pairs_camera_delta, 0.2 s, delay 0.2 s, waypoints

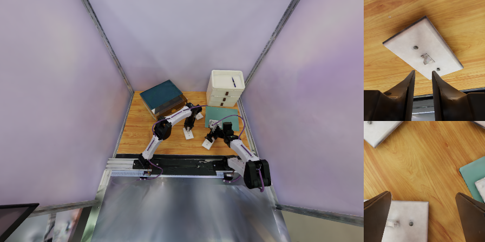R 217 100 955, -68 -15 72, 54 -76 35, 85. L 54 69 989, 0 51 86, 94 28 -17, 19. Camera 954, 0 -50 -86

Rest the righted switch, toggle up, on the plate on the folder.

R: position x=-40 y=+9 z=-5 rotation rx=+2.7 ry=+4.0 rz=+13.5 grip=+1 | L: position x=+0 y=-3 z=+2 rotation rx=+0.2 ry=+9.8 rz=+17.0 grip=-1
